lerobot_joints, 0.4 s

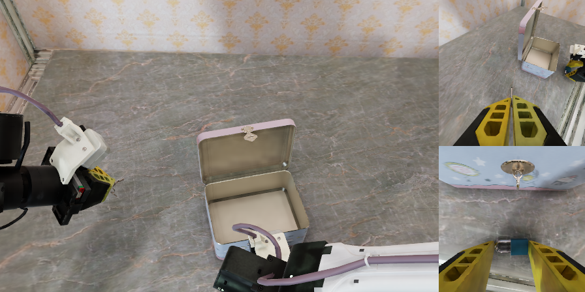R joints 72 86 40 -35 18 54, 123 -83 14, 33 4 -94, 28 -96 5, 48. L joints -1 49 38 -37 34 32, 232 195 170, 51 -60 -62, -76 -65 0, 0. Camera -98 -19 697, 62 6 -78, 7 -100 -2
{"right_j1.pos": 72.1, "right_j2.pos": 86.1, "right_j3.pos": 39.6, "right_j4.pos": -34.8, "right_j5.pos": 17.7, "right_j6.pos": 54.5, "right_grip.pos": 51, "left_j1.pos": -0.7, "left_j2.pos": 49.0, "left_j3.pos": 37.8, "left_j4.pos": -37.1, "left_j5.pos": 34.4, "left_j6.pos": 32.2, "left_grip.pos": 0}

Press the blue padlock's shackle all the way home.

{"right_j1.pos": 72.0, "right_j2.pos": 85.1, "right_j3.pos": 40.0, "right_j4.pos": -35.2, "right_j5.pos": 17.9, "right_j6.pos": 54.4, "right_grip.pos": 49, "left_j1.pos": -0.7, "left_j2.pos": 49.0, "left_j3.pos": 37.8, "left_j4.pos": -37.1, "left_j5.pos": 34.4, "left_j6.pos": 32.2, "left_grip.pos": 0}
